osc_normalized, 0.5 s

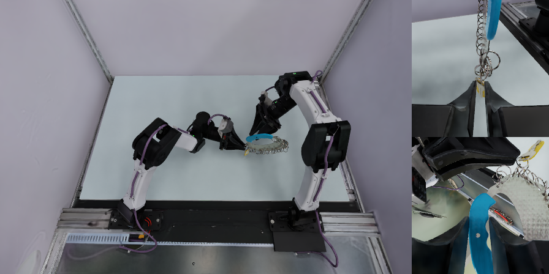R 277 -147 207, -24 67 -70, -18 -74 -64, 27. L 283 -115 104, -29 -96 0, -96 29 2, 9. Camera -171 14 939, 51 2 -86, 2 -100 -2

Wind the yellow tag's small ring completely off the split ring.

[0.000, 0.000, 0.000, 0.000, 0.000, 0.000, 1.00, -0.003, -0.003, 0.001, 0.000, 0.000, 0.000, 0.76]
